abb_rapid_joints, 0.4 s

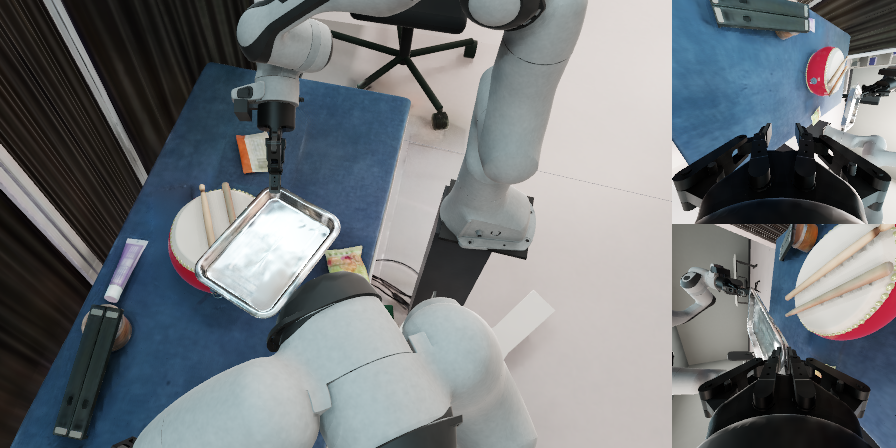R joints 10 1 -12 -139 59 103 -98, 407 -66 229, -22 84 -49, 18 -46 -87, 10. L joints 40 18 -1 -108 -27 90 10, 440 462 214, -12 -68 -73, -7 -72 69, 38. Camera 126 499 1139, 13 -48 -86, -96 -27 0
T_ROB_R: MoveAbsJ [10.1,0.8,-11.8,-138.7,58.9,102.6,-98.5], vmax, fine, tool0;
T_ROB_R: g_MoveTo 9.7;
T_ROB_L: MoveAbsJ [39.9,18.2,-0.7,-107.8,-26.5,90.4,9.9], vmax, fine, tool0;
T_ROB_L: g_MoveTo 37.9;

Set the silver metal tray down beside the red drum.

T_ROB_R: MoveAbsJ [17.7,10.9,-3.7,-126.4,65.6,108.7,-91.1], vmax, fine, tool0;
T_ROB_R: g_MoveTo 0.0;
T_ROB_L: MoveAbsJ [40.3,19.7,-1.0,-105.3,-28.8,87.8,11.4], vmax, fine, tool0;
T_ROB_L: g_MoveTo 37.8;
